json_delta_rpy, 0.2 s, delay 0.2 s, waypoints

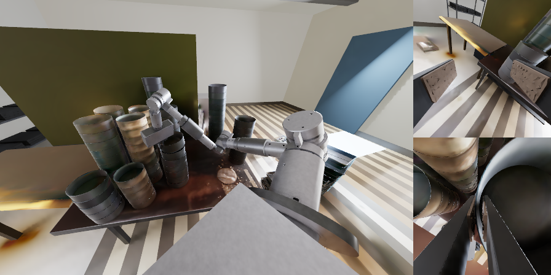R 645 -191 341, 38 -6 -92, 10 -99 10, 6. L 437 431 262, 93 -2 -38, 10 -95 31, 78. Base. Head -40 32. Camera 62 -36 747, 64 -55 -54, -65 -76 1

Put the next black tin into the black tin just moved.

{"right": {"position": {"x": 0.2, "y": 8.0, "z": -3.8}, "rotation": {"roll": 0.0, "pitch": -0.1, "yaw": 0.0}, "grip": 0.00}, "left": {"position": {"x": 0.2, "y": -0.1, "z": 0.0}, "rotation": {"roll": 0.0, "pitch": 0.0, "yaw": 0.1}}, "base": {"forward": 0.0, "left": 0.0, "turn_left": -0.1}, "head": {"pan": 0.1, "tilt": -0.1}}
